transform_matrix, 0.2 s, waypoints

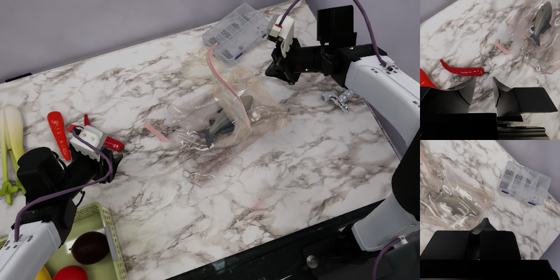R 472 -284 134, 59 56 -58, 71 -70 4, 0. L 415 174 80, 63 -60 -49, -70 -72 -3, 44. Camera 143 -10 743, 31 -10 -95, -33 -94 -1
right matrix: 0.384 0.708 0.592 0.472 0.436 -0.705 0.560 -0.284 0.814 0.044 -0.579 0.134; gripper: 0.000
left matrix: 0.331 -0.698 0.635 0.415 -0.359 -0.716 -0.599 0.174 0.872 -0.029 -0.488 0.080; gripper: 0.044

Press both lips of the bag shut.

right matrix: 0.421 0.715 0.558 0.464 0.425 -0.699 0.575 -0.278 0.802 -0.005 -0.598 0.129
left matrix: 0.222 -0.877 0.427 0.387 -0.420 -0.481 -0.770 0.129 0.880 -0.009 -0.475 0.078; gripper: 0.045
